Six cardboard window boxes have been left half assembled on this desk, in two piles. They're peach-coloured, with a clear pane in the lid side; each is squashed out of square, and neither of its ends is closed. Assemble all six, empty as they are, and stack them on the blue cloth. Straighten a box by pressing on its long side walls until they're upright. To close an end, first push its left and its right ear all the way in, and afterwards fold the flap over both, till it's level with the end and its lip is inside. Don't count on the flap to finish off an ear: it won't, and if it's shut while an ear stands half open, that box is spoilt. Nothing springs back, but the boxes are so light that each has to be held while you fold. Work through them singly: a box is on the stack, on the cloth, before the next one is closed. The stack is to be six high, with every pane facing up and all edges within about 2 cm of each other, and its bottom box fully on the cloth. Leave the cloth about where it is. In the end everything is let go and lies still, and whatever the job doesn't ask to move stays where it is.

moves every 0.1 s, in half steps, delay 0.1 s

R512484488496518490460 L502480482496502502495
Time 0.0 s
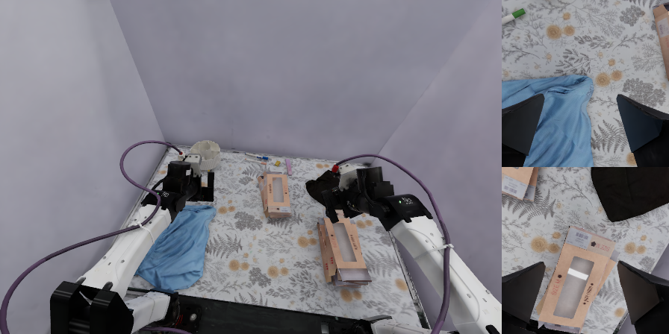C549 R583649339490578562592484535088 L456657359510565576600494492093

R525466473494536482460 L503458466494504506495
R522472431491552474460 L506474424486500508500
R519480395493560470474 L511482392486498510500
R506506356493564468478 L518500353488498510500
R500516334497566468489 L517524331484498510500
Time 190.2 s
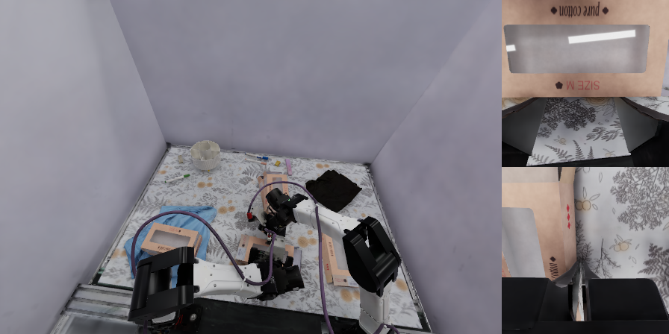C549 R527699327457590491521519596003 L522696302512579561598501479088

R500492432468502501500 L535462545520494485500
R500490422464502501500 L539456553522492483500
R500490422464502501500 L539456553522492483500
R500490422464502501500 L539454553522492483500
R500492422464502501500 L539454553522492481500
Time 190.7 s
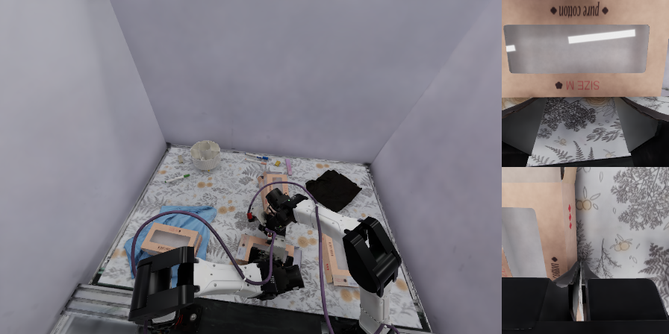C549 R527699327457590492521519596002 L522696302512579561598502478088

R500492422464502499500 L539454553522492481500
R500492420464502499500 L541454555522492481500
R500492420464502499500 L541454555522492481500
R499494444476500501500 L535464541514494486500
R499494470486500500500 L529474525506496488500
R504492494492498500496 L514476506502496494500
R509490520498498498500 L498478484500498500500
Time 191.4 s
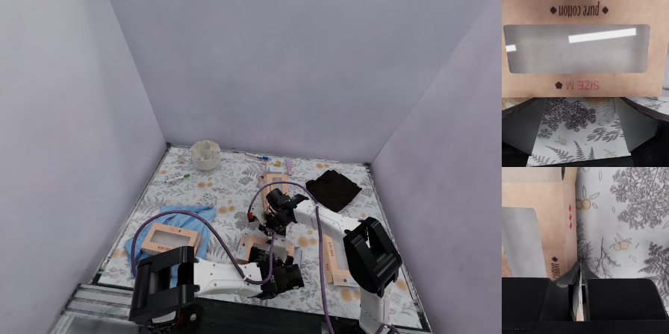C549 R527699327458590492521519596000 L522696302512579560598502478088

R513478530496498500500 L493462478
R515466542492498500500 L489446474504498502500
R507446554498498502500 L498424482
R500430558502500504500 L508404492506500494500
R497446534 L508416502508498492500
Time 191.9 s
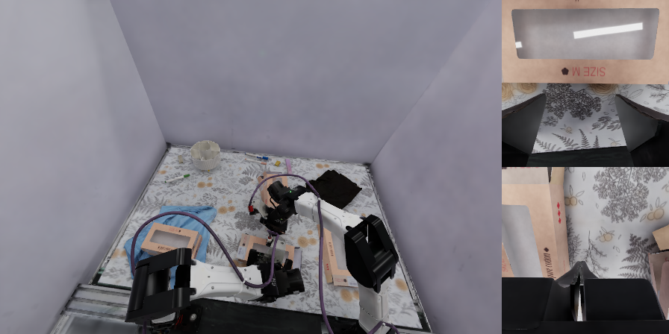C549 R528690334458590494523517596000 L520691299510580559597504478088

R498468516 L504438504506498494500
R506494504494496500500 L498462504506498498500
R506500502494496502500 L500470504506498498500
R502500508 L504468504506498496500
R498500510 L508468504506498494500
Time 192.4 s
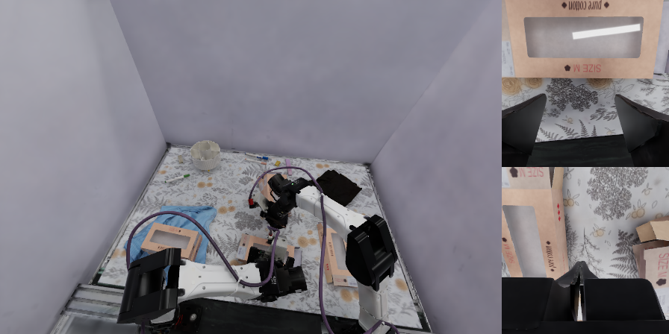C549 R529688335459591492522518596000 L520688299509580559597505478088

R496498508 L508470504506498494500
R492496502 L506474504506498494500
R492496498 L502484502504500496500
R494498498 L500494500
R496498500
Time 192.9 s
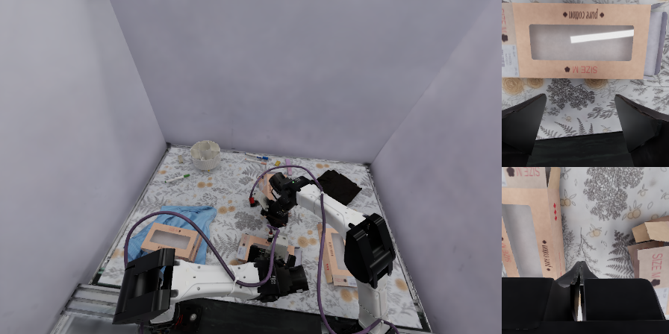C549 R528688336457590491521519596000 L521684299511578561598503479088

L500504500
L500504500
L500504500
L500504500
L500504500
L500504500
L500504500
L500504500
R498484504498524500500 L502496494490506498460
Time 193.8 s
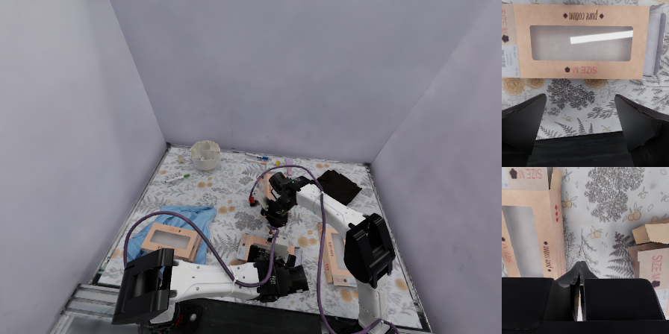C549 R528688336457590491521520596000 L521684299511578561598503479088

R496466506494546500500 L504486490482512494460
R504468504492568498500 L492490494476516489460
R512470502492580496500 L480492503472518483460
R522472487490596496500 L458500513469518477460
R529470473488606498500 L446508515467522475471
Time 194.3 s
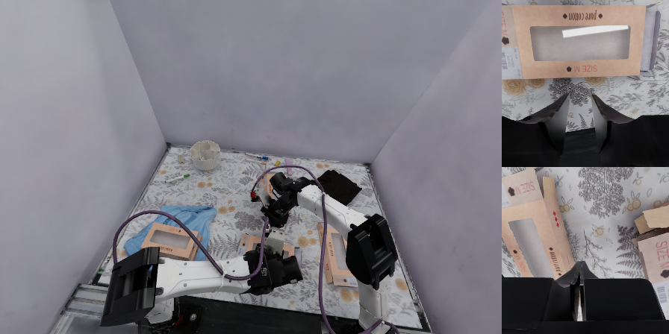C549 R530687332457590497554528579000 L515682302520584551597492475004

R531472459486616500500 L441510524465524471492
R531474457486624502500 L441506530467526467500
R527478455488622502500 L441506536469526465500
R525482453488620502500 L439508538471526463500
R521486457490608504500 L445514537475522465500
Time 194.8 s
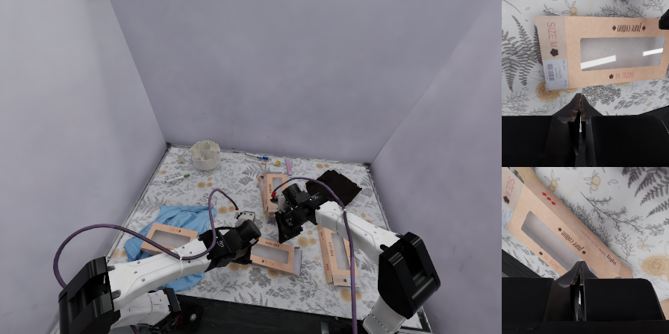C549 R537685319462592511590534525000 L497684313534587537594472479000

R519488461494598504500 L449518535477520467500
R511498472496582504500 L463522527481518470500
R510508482498568502500 L473526523483516474500
R506516494496550502500 L490526510488514482500
R504518502496536502500 L502524500490512486500
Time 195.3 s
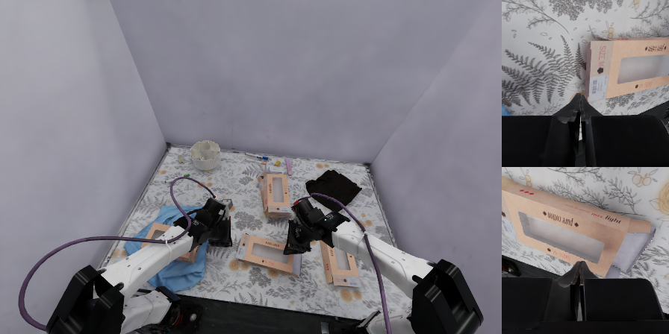C549 R539686312467593517593536487000 L487688321542586530591461484000

R502510506500522502500 L512514494494512488500
R502506508502516500500 L514510492496510490500
R504506506504510498500 L512510492496508490500
R504508504504508498500 L512510492496508492500
R504508504504506498500 L512510490496508492500
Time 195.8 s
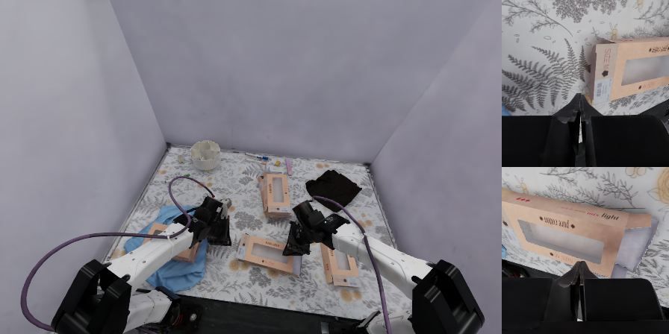C549 R538686312467593518591537480000 L487688322544585529590460482000

R506508504504506498500 L510510490496506492500
R506506504504506498500 L510508492496506492500
R506504504504504498500 L506504494496504494500
R504500504504504498500 L506500500
R502496504 L502498500
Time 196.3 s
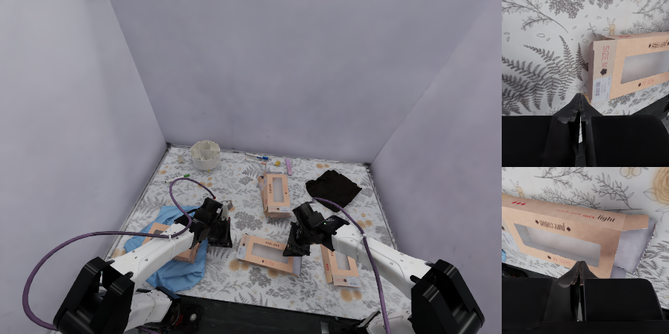C549 R539688312468593519591536477000 L489690320548584525588456480000

R500494502
R500494500
R500494498
R498496498
hold
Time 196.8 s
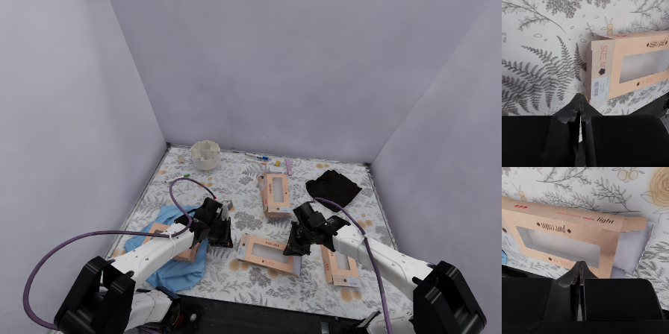C549 R539687313468593521590536477000 L489690320548584525588456480000

hold
hold
R498518498500496500500 L508522514502500498500
R498534498498494500500 L519546528502500494500
R502544496498494496500 L537550523498500488500
R506546494496494494500 L548544513494498482500
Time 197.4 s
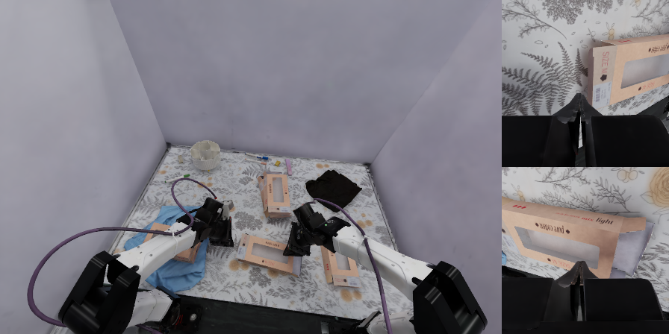C549 R540689312468593521590536477000 L490695322548584524587455480000

R512544490494494490500 L550520503495498480500
R520544485492496486500 L548508497495496480500
R518530488496496488500 L536486501500496490500
R516522488498496492500 L524466509504492502500
R518522488498496490500 L522452509506492510500
